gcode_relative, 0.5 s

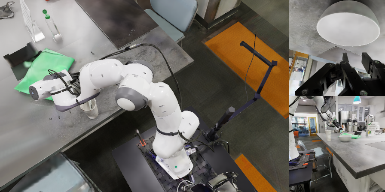R 594 232 159, 37 -67 -64, 80 59 -15, 32. Camera -211 289 1305, 39 -23 -89, -52 -85 -1

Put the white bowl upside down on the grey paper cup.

G91 G1 X43.7 Y-9.0 Z-23.5 A-4.3 B-1.8 C-2.6 S36.1
